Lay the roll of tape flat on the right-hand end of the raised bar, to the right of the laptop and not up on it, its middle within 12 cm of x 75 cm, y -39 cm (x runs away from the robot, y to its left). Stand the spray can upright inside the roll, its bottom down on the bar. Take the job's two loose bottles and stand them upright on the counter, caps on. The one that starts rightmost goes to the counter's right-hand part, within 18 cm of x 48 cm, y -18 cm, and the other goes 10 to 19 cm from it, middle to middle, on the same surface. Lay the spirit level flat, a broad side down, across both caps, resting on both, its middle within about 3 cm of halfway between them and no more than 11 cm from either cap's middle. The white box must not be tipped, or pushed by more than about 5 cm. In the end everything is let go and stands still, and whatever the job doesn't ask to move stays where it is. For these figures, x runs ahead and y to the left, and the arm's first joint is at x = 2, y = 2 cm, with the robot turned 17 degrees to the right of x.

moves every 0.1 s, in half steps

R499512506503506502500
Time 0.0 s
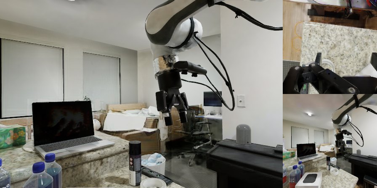C499 R528525386515597483434497425088e592446304

R496524514508514502500
R493544526514526504492
R494560534520534505492
R493572538524540507489
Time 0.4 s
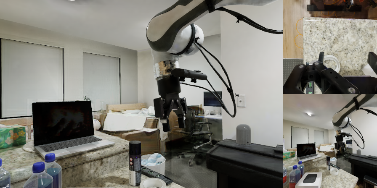C499 R527529389511598487428499431080e592446303

R494578541525544506495
R495578539526544507491
R496578542527546505495
R496578542527546505490
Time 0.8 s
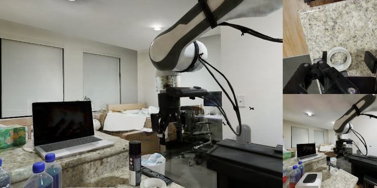C499 R524542397504600498413502451069e590445303

R497578543528546503495
R497578543528544503490
R497578543527544505495
R496578545527546505489
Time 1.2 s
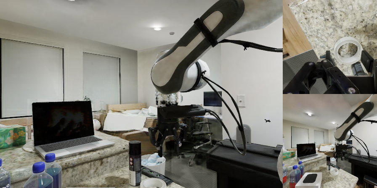C499 R523553403501599511404504472058e585445304

R496576545527546505494
R496574545526544504490
R495568539523540505495
R497556531519532504500
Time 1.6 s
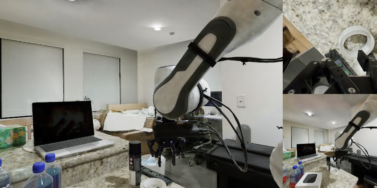C499 R522564409502597523400504493047e578443308

R498548527516528505495
R497538524514524504495
R499532521512520503500
R499528518511516502500
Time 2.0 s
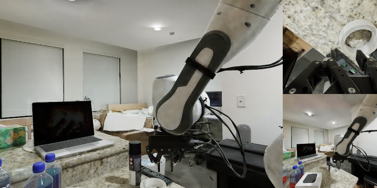C499 R521569412503596528400502504042e574443313

R501524514509514501500
R501516510506510501500
R499514509506510501500
R498514511508510502500
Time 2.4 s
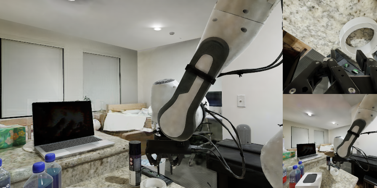C499 R521572414504595531400501510042e571443316

R499516513508510502500
R498516511506510501500
R500512507504506500500
R500506504
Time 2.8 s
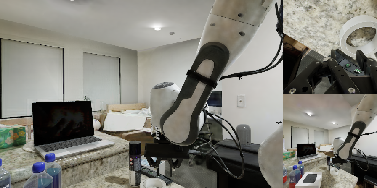C499 R521574415505594533401501513042e569443318

R499500506
R499498506
R500498504
R500498504
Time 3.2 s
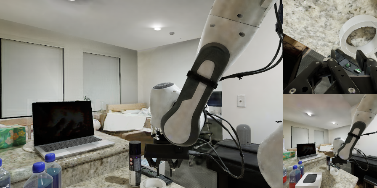C499 R521574415505594534401500514042e569443318

hold
hold
hold
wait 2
R500520500
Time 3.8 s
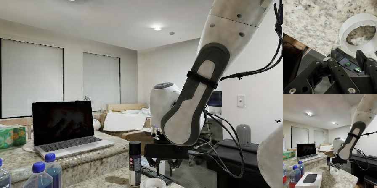C499 R521574415505594534401500514042e568443319

R499538502
R499562502
R499578502
R498572503
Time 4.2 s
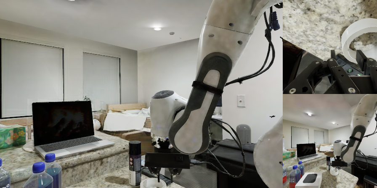C499 R521580415506593536401501514042e567443324

R495558504495502504500
R492540505
R492526505
R493514503
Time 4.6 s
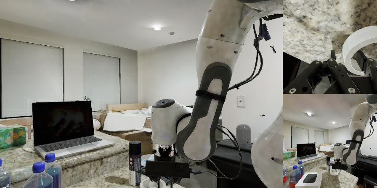C499 R521588416505594534401500514042e565444333

R496506502
hold
hold
hold
hold
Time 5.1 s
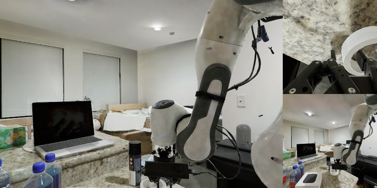C499 R521589416505594534401500514042e565445335

R500500500500500500460
R500500500500500500460
R500500500500500500461
R500500500500500500470
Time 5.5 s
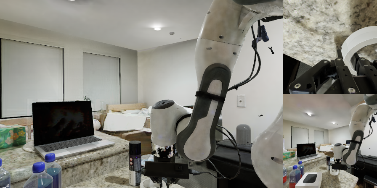C499 R521589416505594534401500514018e565445335

R500500500500500500479
R500500500500500500486
R500500500500500500486
R500500500500500500486
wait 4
R506478494
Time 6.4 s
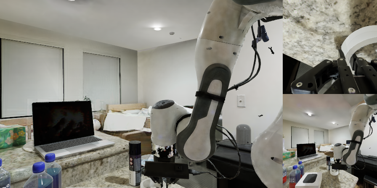C499 R521589416505594534401500515014e565445334

R512458488
R516418482
R520382475
R524354472505496496490
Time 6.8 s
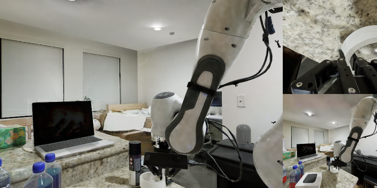C499 R520580417503595532401498516014e567444325

R524338472506496494490
R522336471503496495490
R519340472
R516350474
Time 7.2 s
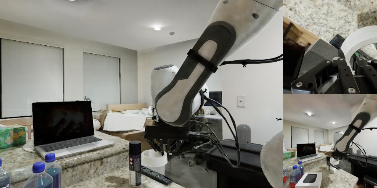C499 R522557416506593536401500517014e575444304

R509356477
R506384478495496501490
R504410479493496503490
R501448479492494502490
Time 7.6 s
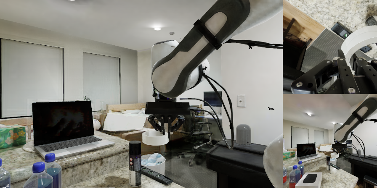C499 R523539416507592538402500517014e581446295

R500476481492494502490
R498492480492494502490
R498498480492494502490
R498498480492494502490
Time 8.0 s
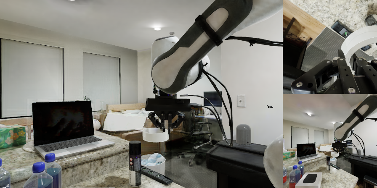C499 R523538416507592538401500517014e582447293

R498498480492494502490
R499496486492496502490
R499494490495496501490
R500496496
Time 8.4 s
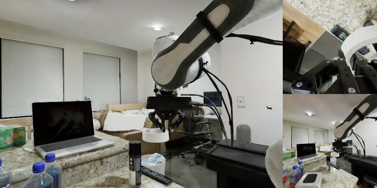C499 R523538413505594534401500515014e583447293

hold
hold
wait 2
R489502522500498500490
R478502540500496500490
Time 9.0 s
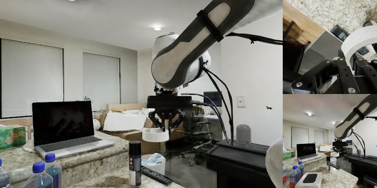C499 R523537413505594534401500514014e583447294

R464504567500492500490
R453506589500488500490
R451510596500488500490
R448512604503486499490
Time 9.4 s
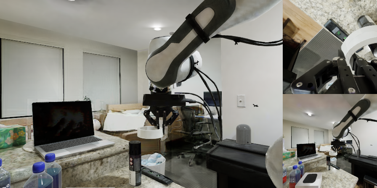C499 R518536420503594533400500509014e580445301

R447514611503486499490
R448512609503486499490
R449512612504486498490
R448512613504486498490
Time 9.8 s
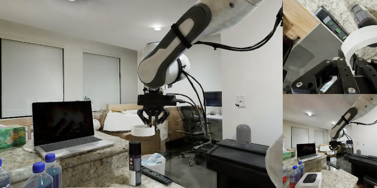C499 R511537432500595533400499503014e574443314

R449512612504486498490
R449512612504486498490
R448512613505484499490
R447512611504484500490
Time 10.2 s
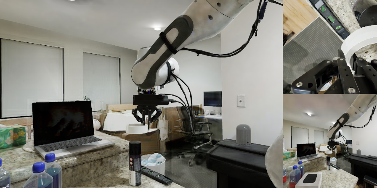C499 R504537446498595533400500495014e568444328

R447512611504484500490
R444514611503486499490
R444514608503486499490
R442514607502486501490
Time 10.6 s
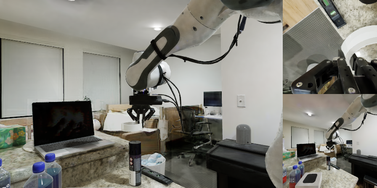C499 R497537460496594534401500487014e562446340

R445516607502486501490
R448516602500488500490
R448518602500488500490
R445520602497488501490
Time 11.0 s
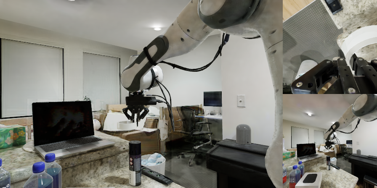C499 R490537473493594534402500480014e557452351

R447520599497488501490
R450540594497488501490
R452558590499488502490
R458564577499490502490
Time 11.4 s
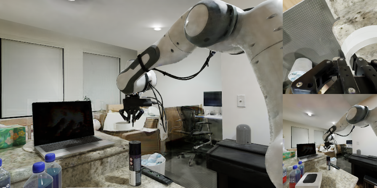C499 R484541484492594533403501474014e552459361

R466572559499494502490
R476570544
R481564531
R484554526
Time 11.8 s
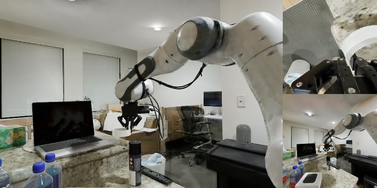C499 R482550488492595531404501472014e549465368

R487546522
R489532519
R490528517
R492526516
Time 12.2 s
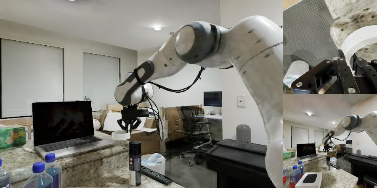C499 R481554489491595531404500472014e548466370

R493528515
R493532515
R494534513
R494532513
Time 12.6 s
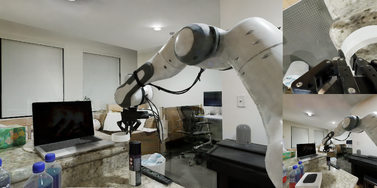C499 R480557490491595531404500472014e548467370

R495526511
R497520512
R498516511
R498514511
R498514511
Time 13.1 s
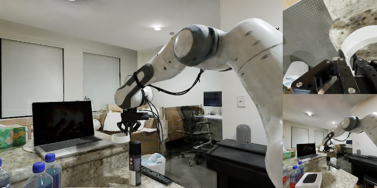C499 R480558490491595531404500472014e548468371

R498514511
R499514509
R501510505
R503506502
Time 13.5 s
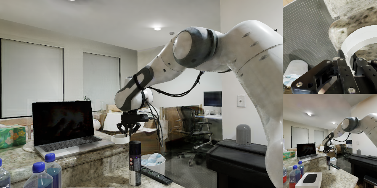C499 R480559491490594532404500471014e547469372

hold
hold
R502498497
R500498496
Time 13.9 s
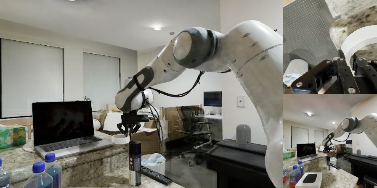C499 R480560492490594533404500472014e547469372

R500498496
R500498496
R500498496
R500498496
R500498496
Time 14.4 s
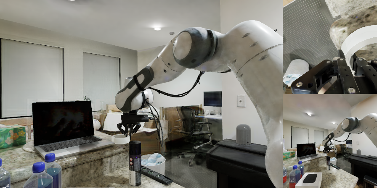C499 R480560492490594533404500472014e547469372

R500498496500498500525
R500498496500498500525
R500498496500498500524
R499500497500498500515
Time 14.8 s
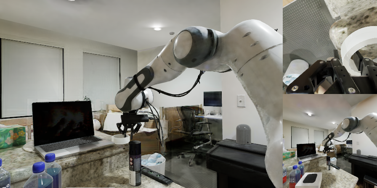C499 R480559491490594533404500472035e548468372

R500500500500498500507
hold
hold
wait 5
R499482502
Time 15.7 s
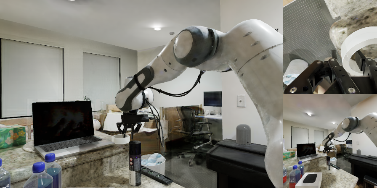C499 R480559491490594533404500472039e548468371

R499462502
R502440489
R504422479498498499500
R511432448497494498511
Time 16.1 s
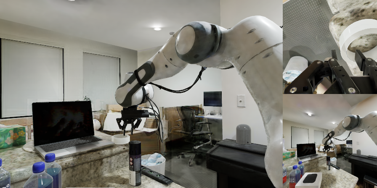C499 R480551491489593535405500470040e549465369

R518450420494492499511
R521470407494492499508
R526486396494490499509
R526490392495490501509
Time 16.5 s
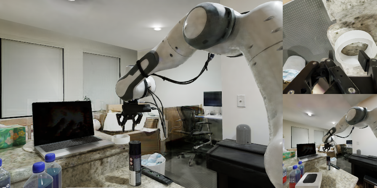C499 R481546480489594534406502465052e553458361

R527494390496490502509
R528492388496488502512
R528492388496488502509
R529490391498490503506
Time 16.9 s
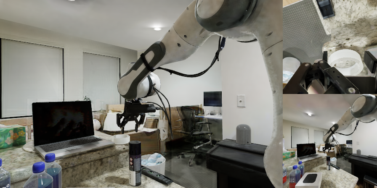C499 R484546465487594532409501459068e557451350

R528488393498490503509
R528488393498490503509
R527486394498490503509
R520488425500494504500
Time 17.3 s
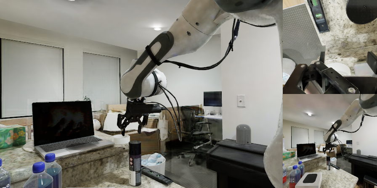C499 R487545451486594530411501454077e561446339

R519486434500494504508
R515488441500494504508
R510488445500494504506
R507488450500496504500
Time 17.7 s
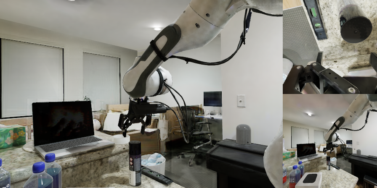C499 R490545442485594530413502450085e564444332

R503488457500496504500
R498488468
R497488475
R496488479
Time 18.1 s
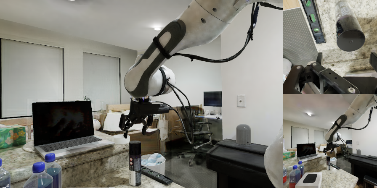C499 R491545437485594530414502449085e566444328

R495488478499498506500
R494488480499498506500
R494486480499498506500
R494486482
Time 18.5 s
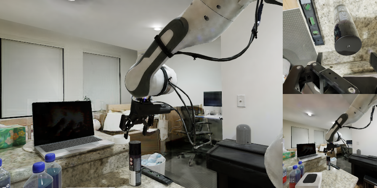C499 R492545435484594529415502448085e567443325

R491486488
R490488494
R489488498
R488490500
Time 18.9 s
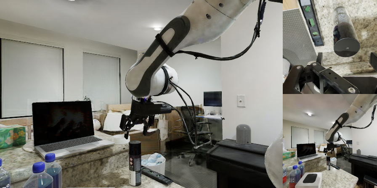C499 R492545433484594529415502447085e568443324

R488488500
R490490501
R495492501
R498494503
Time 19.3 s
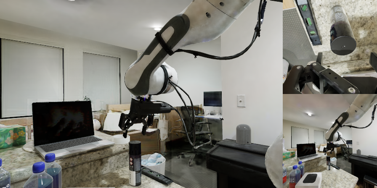C499 R491544432482594529415500447085e568443323

R500496504
R500498504
hold
hold
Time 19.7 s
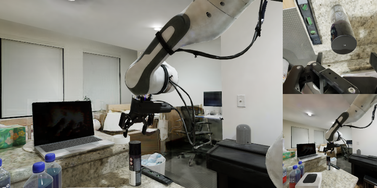C499 R491543433482594529415500448085e568443323

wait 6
R499526502
R499546502
R500570504
R499588506
